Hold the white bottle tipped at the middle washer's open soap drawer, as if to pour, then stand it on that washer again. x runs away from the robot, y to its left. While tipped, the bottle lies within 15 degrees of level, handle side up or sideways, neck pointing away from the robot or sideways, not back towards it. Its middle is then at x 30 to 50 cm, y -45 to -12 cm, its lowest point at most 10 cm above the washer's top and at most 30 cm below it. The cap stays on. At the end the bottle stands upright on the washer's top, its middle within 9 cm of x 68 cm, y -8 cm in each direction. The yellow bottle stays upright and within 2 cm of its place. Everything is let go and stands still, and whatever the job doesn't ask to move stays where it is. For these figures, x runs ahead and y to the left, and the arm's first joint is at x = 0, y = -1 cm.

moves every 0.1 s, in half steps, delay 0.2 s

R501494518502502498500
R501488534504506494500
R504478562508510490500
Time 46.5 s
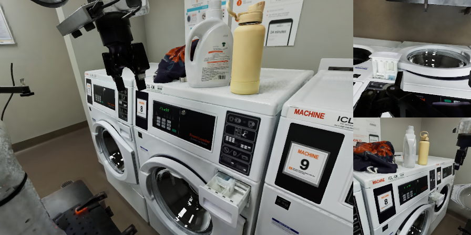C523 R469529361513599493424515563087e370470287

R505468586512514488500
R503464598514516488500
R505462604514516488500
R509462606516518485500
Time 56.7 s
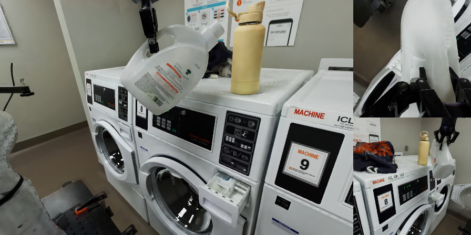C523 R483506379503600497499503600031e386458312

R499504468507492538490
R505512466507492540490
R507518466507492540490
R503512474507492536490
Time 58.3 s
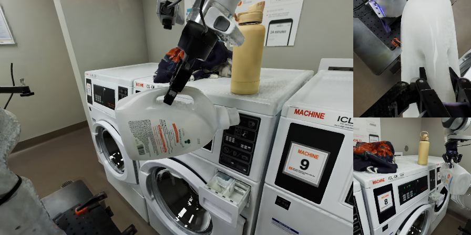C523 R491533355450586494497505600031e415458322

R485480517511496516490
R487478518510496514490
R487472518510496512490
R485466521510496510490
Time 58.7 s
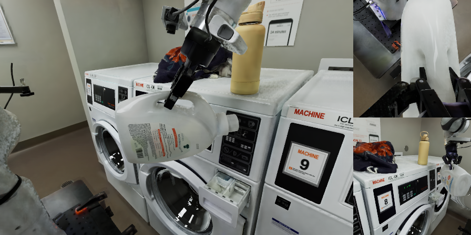C523 R491536354446584494497505600031e417458323

R485462523510496508490
R483460523510496508490
R483460523510496508490
R487466518508498506490
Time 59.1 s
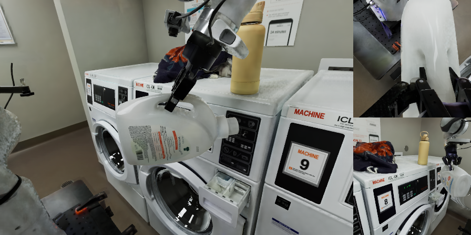C523 R491536355445583495496504600031e418459323

R490478512506498504490
R494490506
R496500502
R496504500
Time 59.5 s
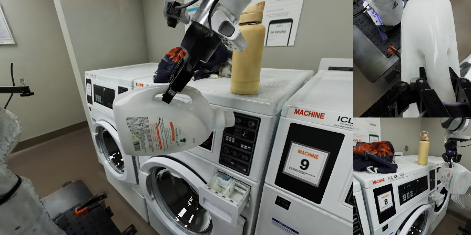C523 R489531357443582498495500600031e418459323

R498504500
R498504500
R498504500
R498504500
R498504500
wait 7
R500488504500500494490
R500476508500500488490
R497446520501500474490
R493420532501502460490
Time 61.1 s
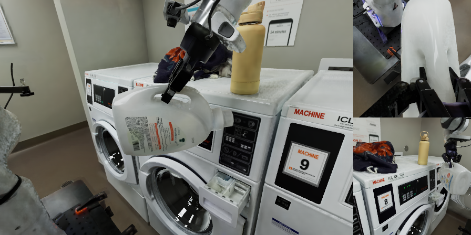C523 R489531357443582497495500600031e417458323

R486402547500502450490
R478396555500502444490
R472404559498502440490
R472416561498502438490
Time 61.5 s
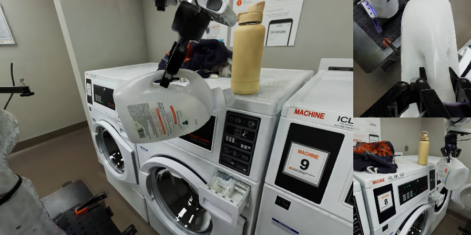C523 R488519365458591500495498600031e408457320

R474430565498502438490
R478440569498502440490
R484450571498504440490
R490456572500504442490
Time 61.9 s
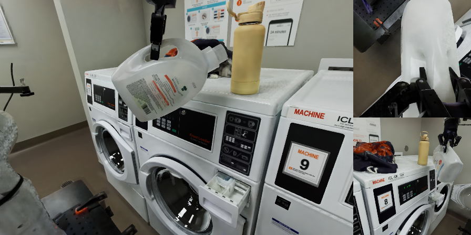C523 R482506377485599501494498600031e394457314

R502470552498502454490
R508472554500502454490
R514470560500502450490
R520474547501502458490
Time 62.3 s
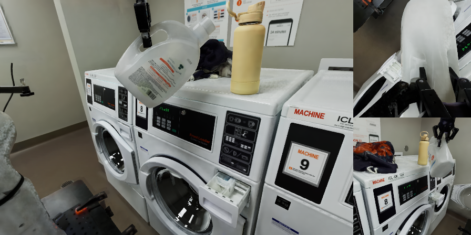C523 R477500388507600502494499600031e384459311

R520472557500502454490
R522470563500502448490
R532470575500502440490
R535470581500500438490
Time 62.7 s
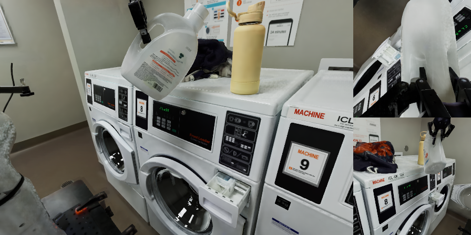C523 R477497397525597503495499600031e380460311

R545474581502500436490
R555476578502500436490
R570480572502500436490
R580482569502500436490
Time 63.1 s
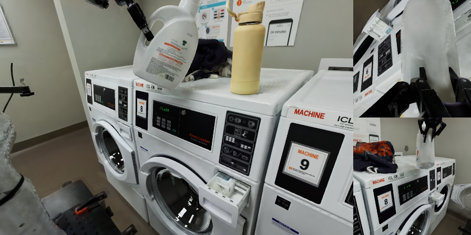C523 R479495410550586504495499600031e377461312

R592490565500500444490
R600496563500498454490
R600500559499498464490
R604506555499496474490
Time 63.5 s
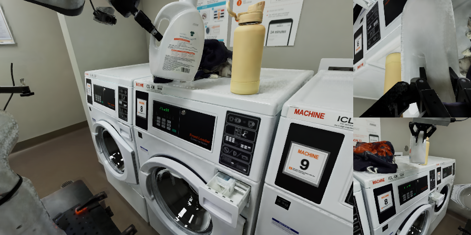C523 R488496419570571503497499600031e376461317

R606510551499496482490
R608510550500496488490
R585496541500496490490
R579500539500494490490
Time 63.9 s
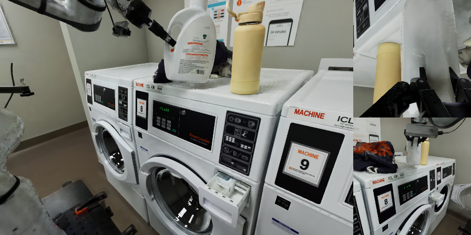C523 R500502424575566502497499600031e382459324

R569502534500494490490
R565506530500494490490
R559506528500494490490
R555502526502494490490
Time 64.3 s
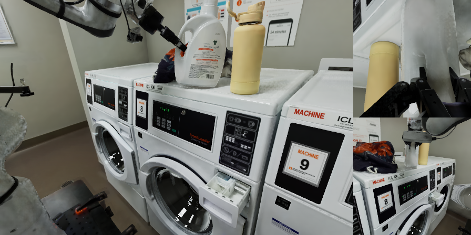C523 R508507426575566502497500600031e390458328

R545502523500494492490
R537506519500496494490
R529510517500496494490
R527514517500496496490
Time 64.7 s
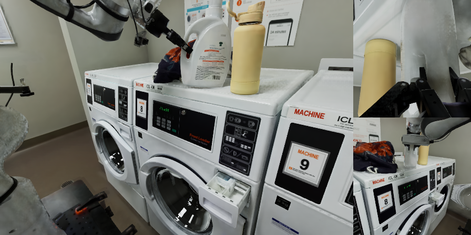C523 R513508428577564503497499600031e393458329

R527518515500494496490
R527522515500494496490
R526526513498494496490
R522524513
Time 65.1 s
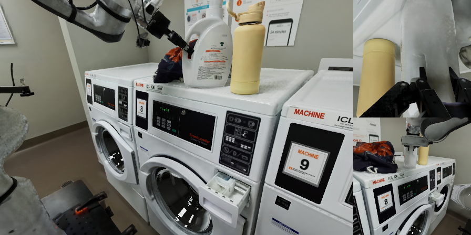C523 R514509428577564503497499600031e394458330

R518520511
R516516509
R516514509
R516514507
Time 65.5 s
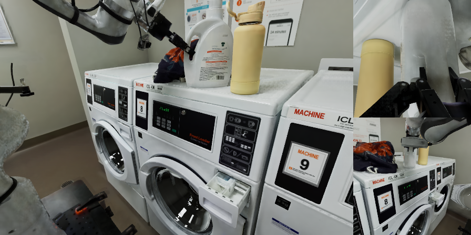C523 R514510429577563503497499600031e396458330

R516514507
R516512507
R510508506
R504506504
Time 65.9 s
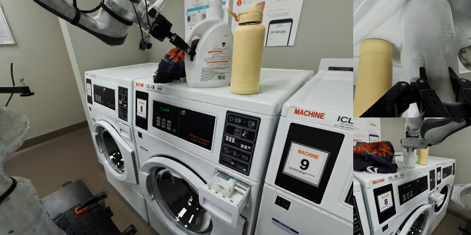C523 R516511429578562504495499600031e396458330

R500506502
R498504502
R498504502
R498506502
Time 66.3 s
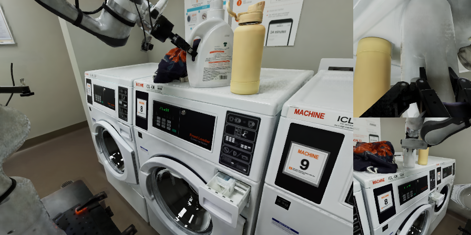C523 R517511430578562504495500600031e397458331

R498506502
R498504502
R498504502
R498504502
R498504502
R498504500
R498504500500500502533
R498504500500500502533
R498504500500500502532
R500496498500502500525
R500484494502502498516
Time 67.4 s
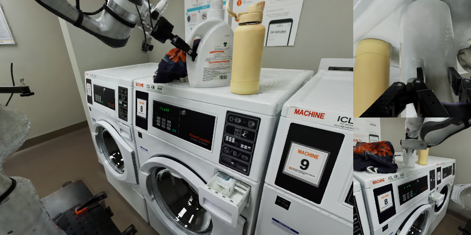C523 R516514431577563505494500600047e398458331

R500478494502502498508
R500480492
R500484492
R498490490
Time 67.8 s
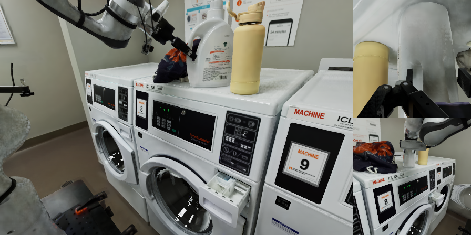C523 R517513431577563505494499600064e399458331

R496496492
R496502496
R496504498
R496506498
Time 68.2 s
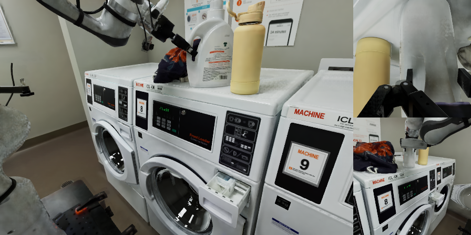C523 R517511430578562504495499600064e398458331

R484496499
R472486497
R448460496498500500517
R428436492498500498517
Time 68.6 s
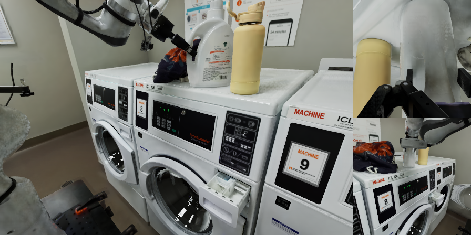C523 R516511430577563505495498600064e396458330

R420412491498498498522
R422396489498498496513
R440400488498498496505
R456412491
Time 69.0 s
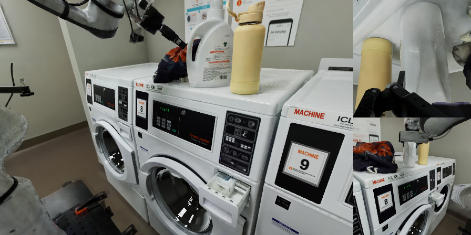C523 R505501430577563505495498600088e389458328

R480444497
R496472500
R508492504
R510500506
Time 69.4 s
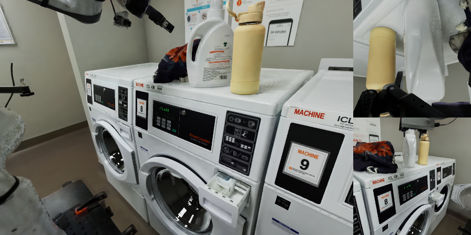C523 R498489428579562504496499600088e382459324

R510502508
R508502508
R508502508
R506500508
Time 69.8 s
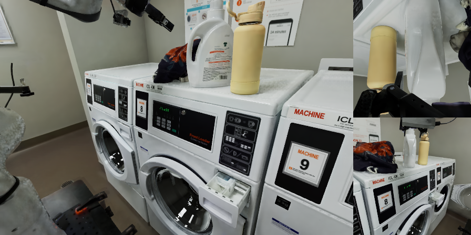C523 R498489428578562504495499600088e383459324

R506498506
R504496504
hold
hold
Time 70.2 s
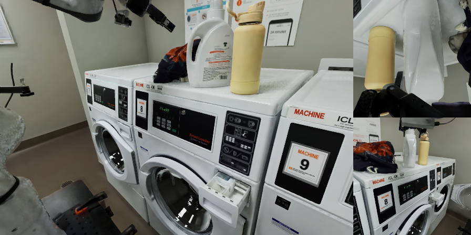C523 R499490429578563505495499600088e384459325

hold
hold
hold
hold
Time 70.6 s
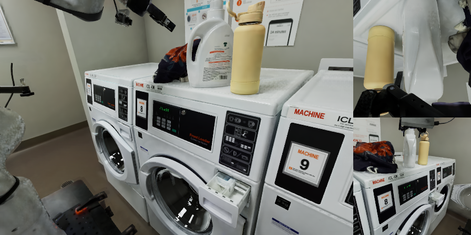C523 R499489429578563505495499600088e384459325

hold
hold
hold
hold
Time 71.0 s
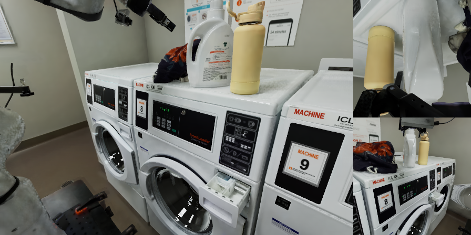C523 R499489429578563505495499600088e384459325

hold
hold
hold
hold
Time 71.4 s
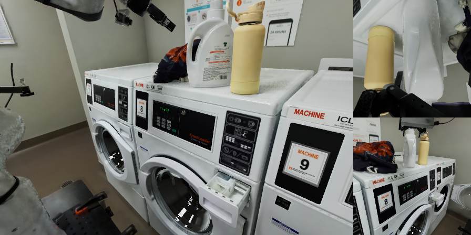C523 R499489429578563505495499600088e384459325

hold
hold
hold
hold
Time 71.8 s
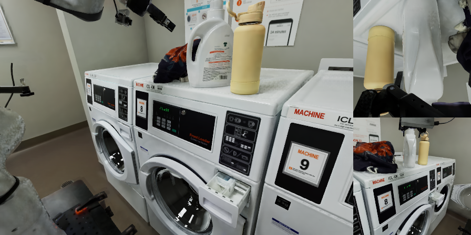C523 R499489429578563505495499600088e384459325

done
